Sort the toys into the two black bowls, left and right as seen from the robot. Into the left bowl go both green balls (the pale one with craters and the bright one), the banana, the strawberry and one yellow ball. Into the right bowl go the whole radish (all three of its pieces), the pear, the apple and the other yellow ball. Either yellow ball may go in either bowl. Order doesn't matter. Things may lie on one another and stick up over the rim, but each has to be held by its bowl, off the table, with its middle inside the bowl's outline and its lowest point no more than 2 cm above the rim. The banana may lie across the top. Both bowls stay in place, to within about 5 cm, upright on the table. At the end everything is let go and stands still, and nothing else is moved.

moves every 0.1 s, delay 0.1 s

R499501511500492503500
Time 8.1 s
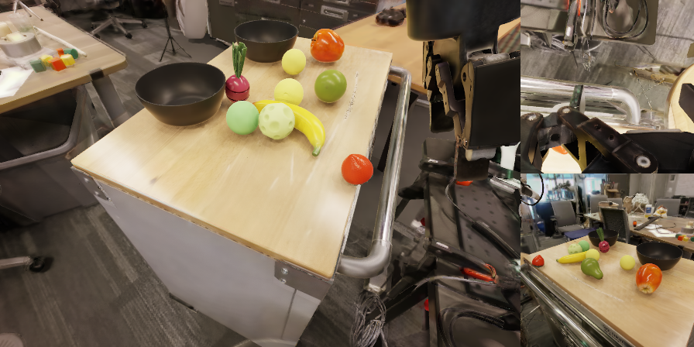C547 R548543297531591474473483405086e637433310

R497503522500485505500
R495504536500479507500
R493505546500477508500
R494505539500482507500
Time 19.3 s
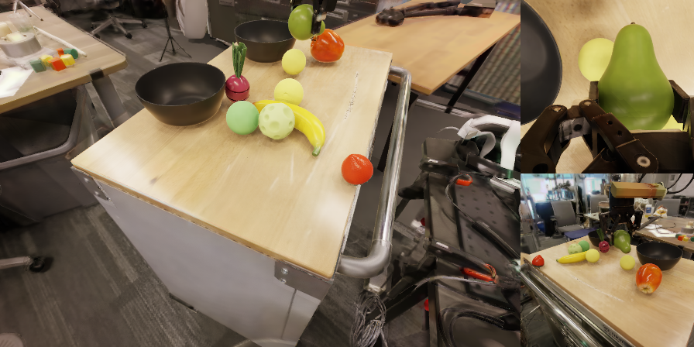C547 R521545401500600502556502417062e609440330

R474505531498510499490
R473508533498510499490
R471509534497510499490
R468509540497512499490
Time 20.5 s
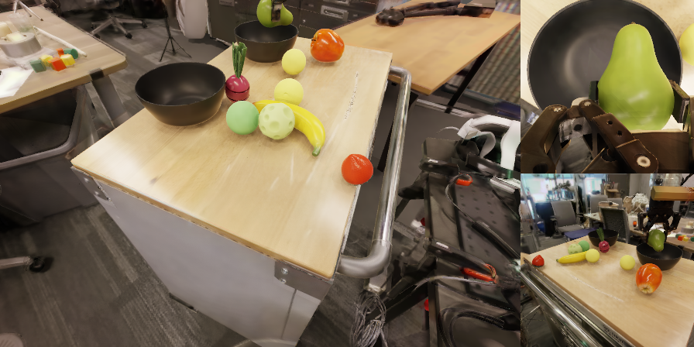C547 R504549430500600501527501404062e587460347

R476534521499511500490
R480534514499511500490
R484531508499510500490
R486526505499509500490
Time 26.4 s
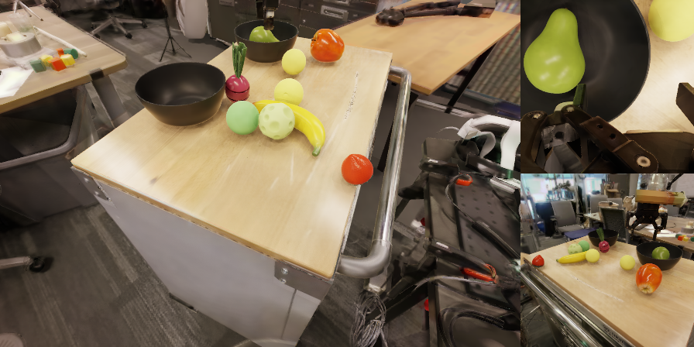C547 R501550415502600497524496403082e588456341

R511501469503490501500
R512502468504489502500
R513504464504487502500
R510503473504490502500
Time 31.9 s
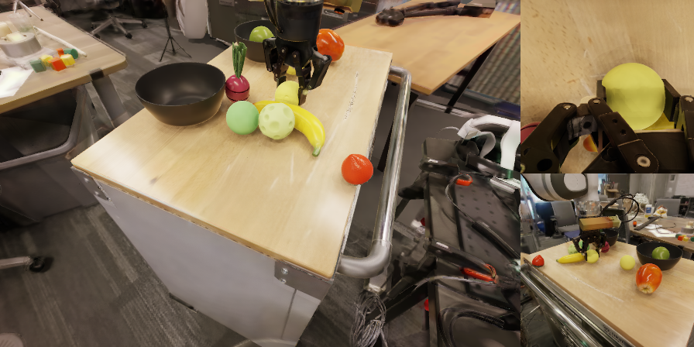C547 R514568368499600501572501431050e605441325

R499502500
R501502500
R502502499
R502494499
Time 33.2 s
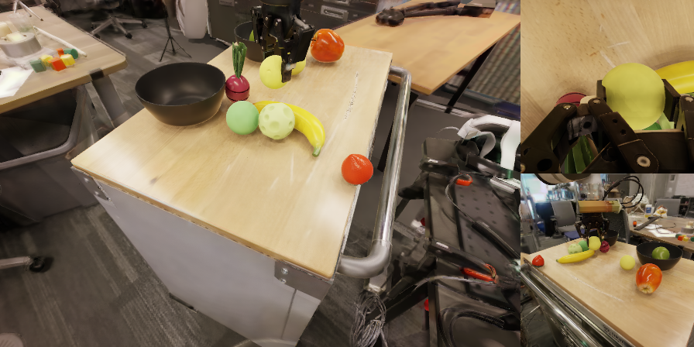C547 R506555368498600500558501419050e606440324

R509491497500502498490
R509491497
R508490497
R506491498
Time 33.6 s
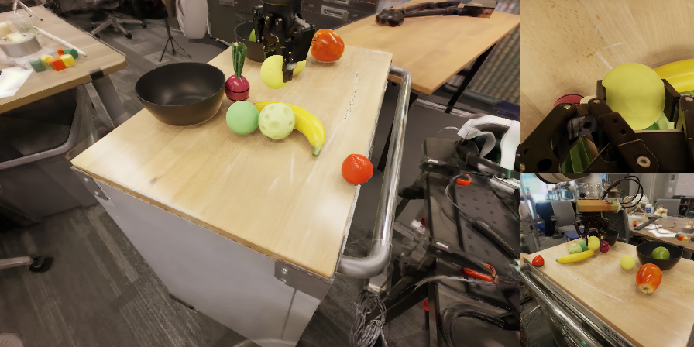C547 R507555368500600500557500418050e606440324

R504494499
R503498500
R503502501
R502504501
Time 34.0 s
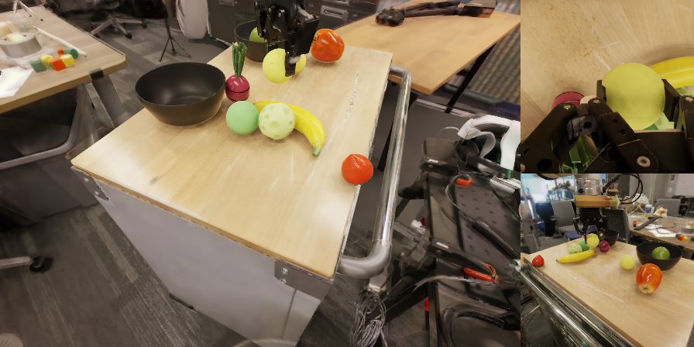C547 R508552367500600500556500417050e608439324

R502504500
R501503500
hold
hold
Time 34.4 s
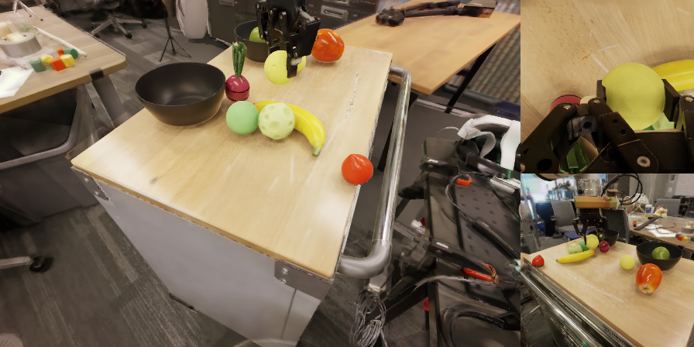C547 R508553367501600500556500417050e608439324

R498500501
R498500501
R498500501
R498500501
R498500501
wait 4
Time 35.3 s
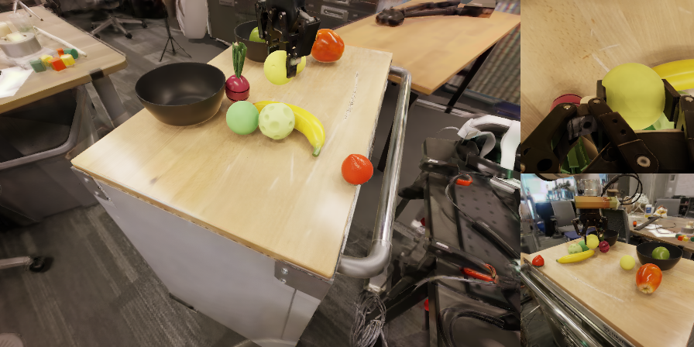C547 R508553367500600500556500417050e608439323

hold
R500490500500505500490
R500480500500511500490
R496461499500515500490
R492445498499516499490
R476439494499517499490
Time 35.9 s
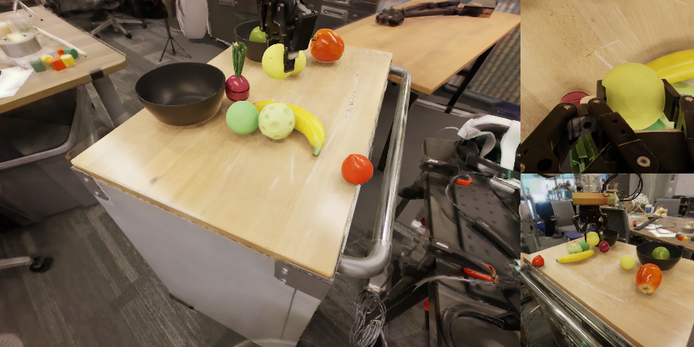C547 R507548367499600501548501412050e609439323

R461440492499517498490
R452458490499515498490
R448477489499514497490
R445493491498512496490
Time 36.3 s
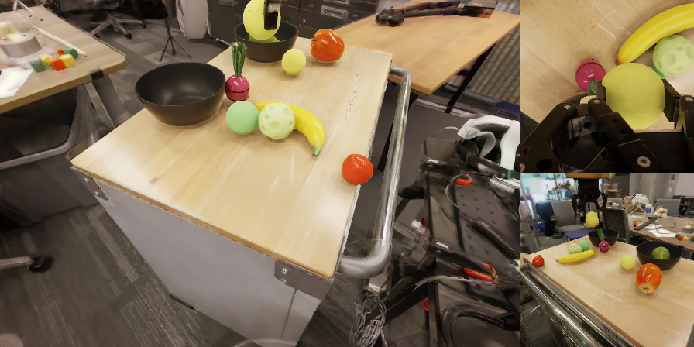C547 R498531365497600502533503405050e609439322

R457503494498509496490
R457511494497509496490
R457517493497510497490
R453520491496511497490
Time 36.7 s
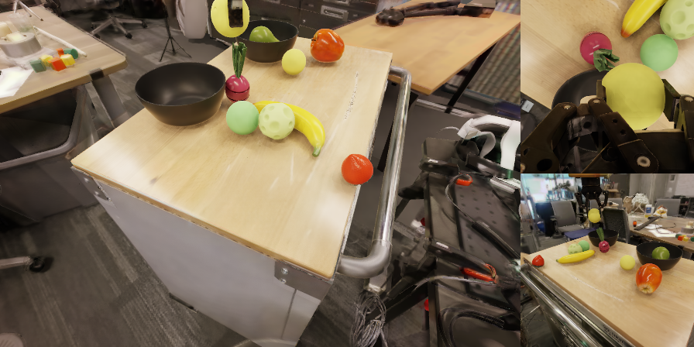C547 R486531363498600503523504403050e599443323

R463516491496508497490
R468524492496508497490
R473531493496509498490
R474539493496510498490
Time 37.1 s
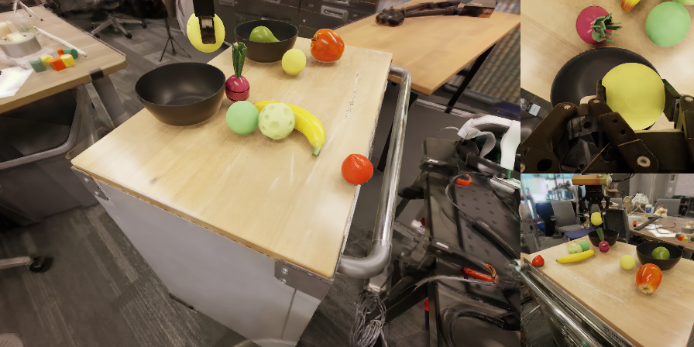C547 R476538362499600503513503401050e589450324

R478531494497508499490
R480536495497509499490
R483538495497510500490
R485540496497511500490
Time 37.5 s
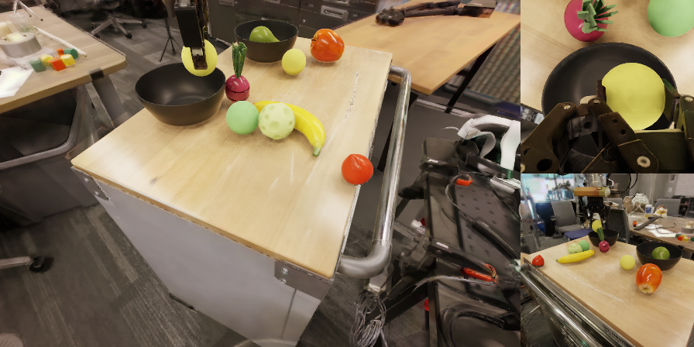C547 R473547361500600503505502400050e584454324

R487539496497511500490
R490534497497511500490
R492528497498510501490
R494523497498508501490
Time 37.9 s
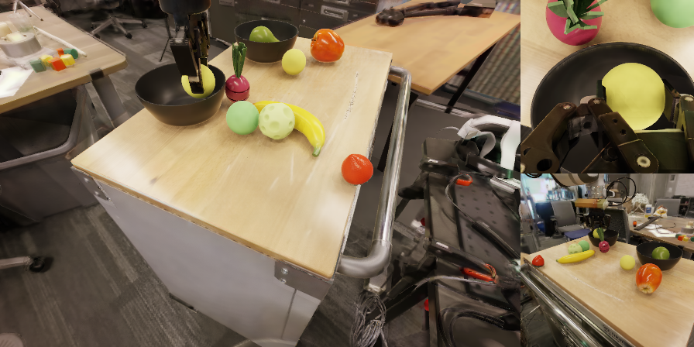C547 R470558361501600502494502400050e580458325

R496517497498506501490
R498515496497506500490
R499514496497507500490
R499514497497508500490
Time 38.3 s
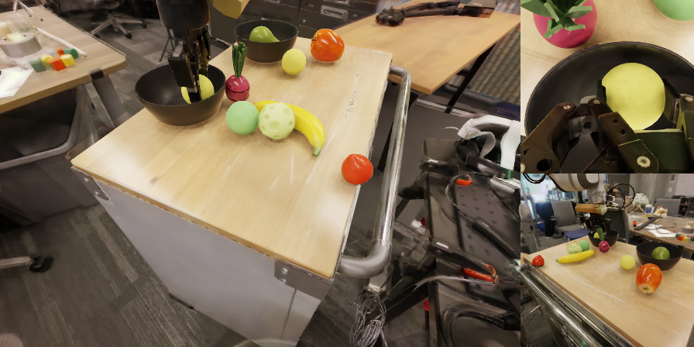C547 R470561361500600502489502401050e579459325

R499515497497508500490
R499515496498508500490
R499513496498506500490
R499511496498504500490
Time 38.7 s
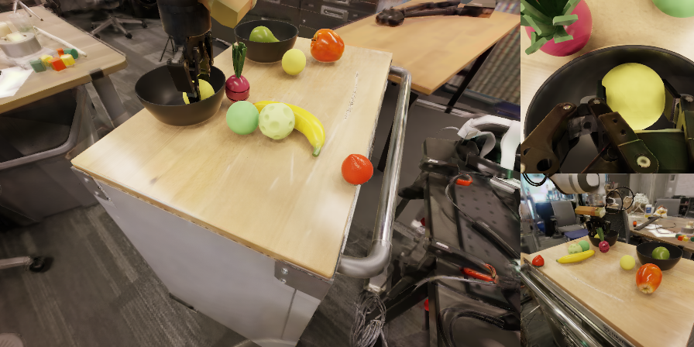C547 R470564361500600502482502402050e578460325

R499508496497502500517
R499507497497501500517
R499506497497501500517
R499506497497501500517
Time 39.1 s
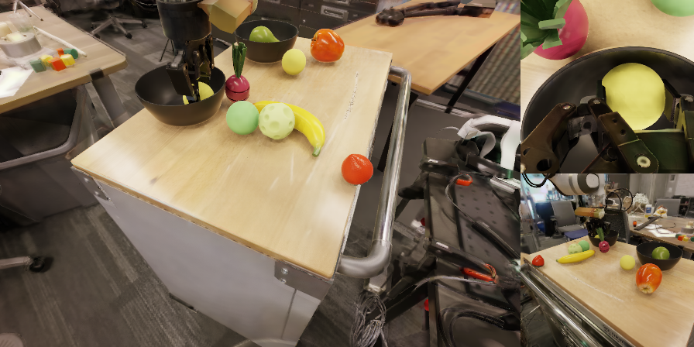C547 R469565360500600502480502402054e578460325

R499505498498500500511
R499504499
R499502500
hold
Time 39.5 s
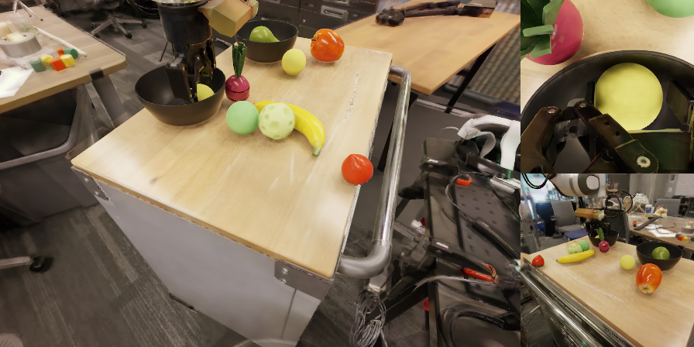C547 R470567360500600500478500402068e577461325

hold
hold
hold
hold
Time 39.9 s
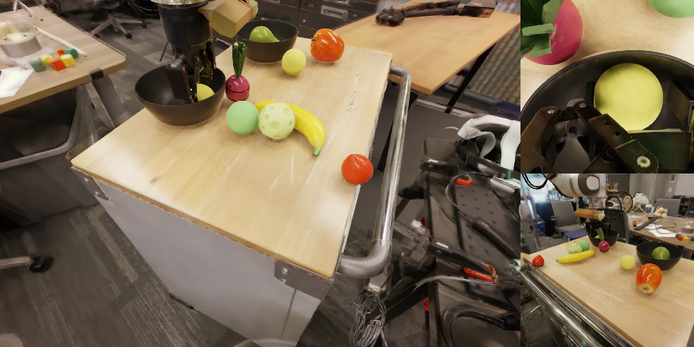C547 R469567360500600500479500402068e577461325

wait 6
R500490500500502500500
R500479500
R503461499500504499515
R508446496499505498515
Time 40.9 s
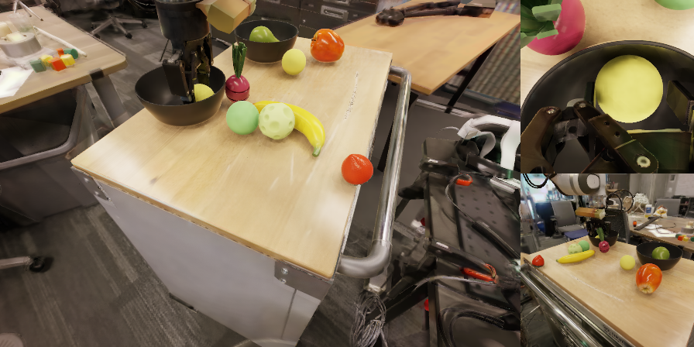C547 R468564360499600501480500402069e578460325

R519433489499506498514
R529427483500506498505
R541442477500505498500
R550459473501505497500
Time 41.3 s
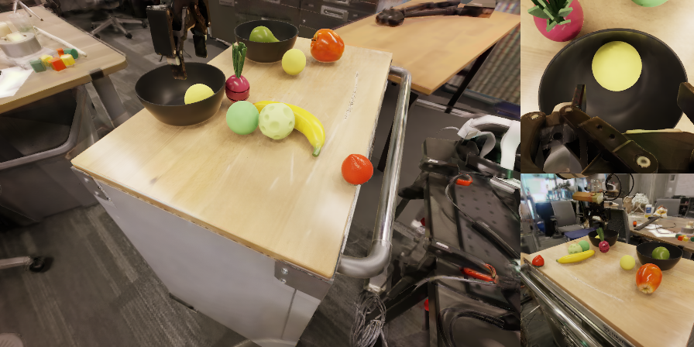C547 R469547359497600499476499403084e583455324

R558476471501505496500
R559499473502505496500
R557515475502505497500
R549523479502504498500
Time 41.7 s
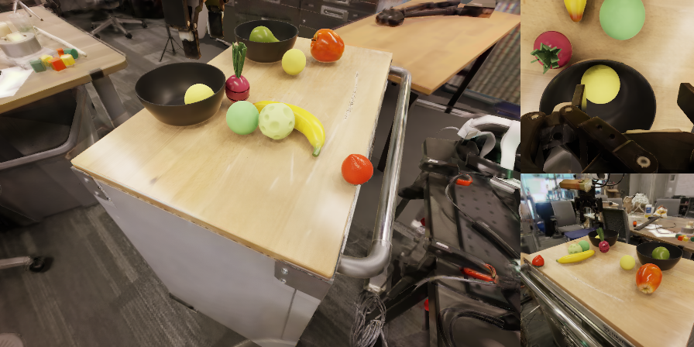C547 R479539352499600498473498404084e592447321

R538528486502504499500
R528527491503504499500
R521524494503504500500
R516519496503503500500
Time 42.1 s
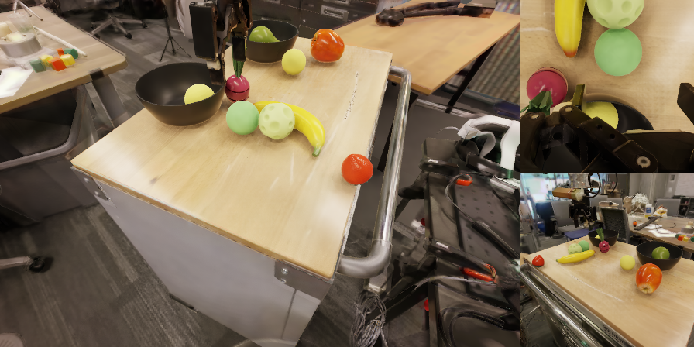C547 R487547348500600498471498404084e597444320

R514513496503503500500
R512510497502503500500
R510509497502502500500
R509509497502502500500
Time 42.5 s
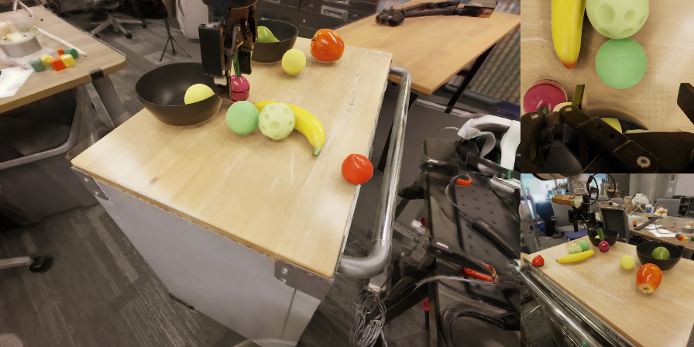C547 R489552348500600498470498405084e597444320

R508510497502502500500
R507511497502502500500
R507510497502502500500
R506508497502502499500
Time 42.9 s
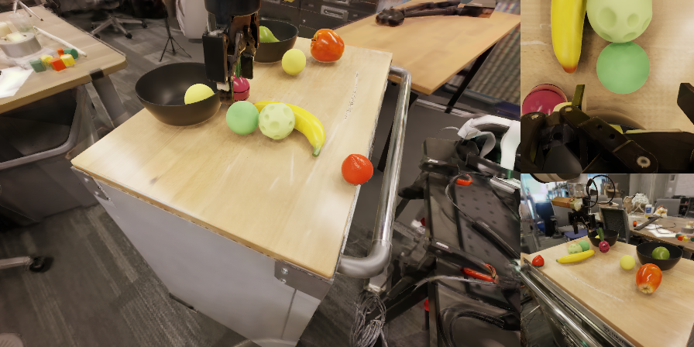C547 R489554348500600498469498405084e597444320

R506505497502502499500
R505503497
R505502497
R505502497
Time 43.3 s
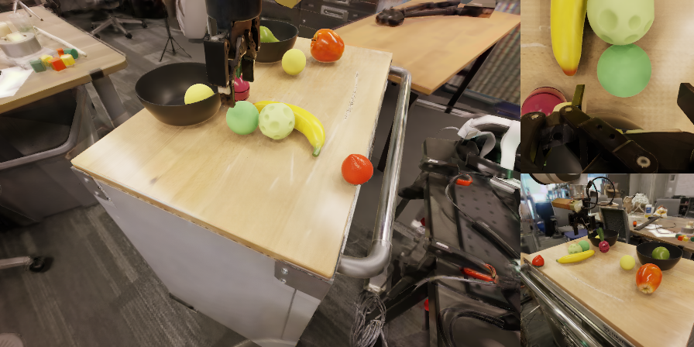C547 R489555348500600498469498405084e597444320

R505502498
R504501499
R504500499
R503498500
